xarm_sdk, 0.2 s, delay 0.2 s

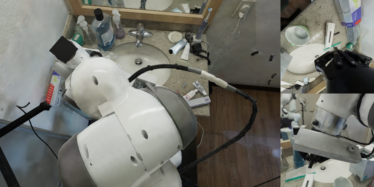R 437 316 153, 35 13 -93, 51 80 31, 3. Camera 43 26 909, 33 1 -94, 8 -100 1
arm.set_servo_cartesian([436.8, 316.5, 152.9, 161.5, 12.3, 143.2])
arm.set_gripper_position(25)

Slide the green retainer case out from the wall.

arm.set_servo_cartesian([494.4, 360.5, 141.7, 153.5, 15.3, 140.8])
arm.set_gripper_position(3)
